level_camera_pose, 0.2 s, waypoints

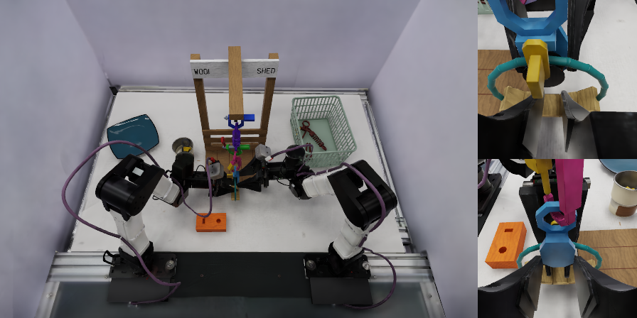R 15 837 421, -100 9 -3, -2 6 100, 33. L -6 886 417, 99 14 3, 4 -2 -100, 19. Camera 956, 1 86 51, 100 -1 0
R504709355400509497498506600033 L499721354599514503504498400019

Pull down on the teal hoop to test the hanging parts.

R504709355400509497498506600000 L499723355599513504505499400020
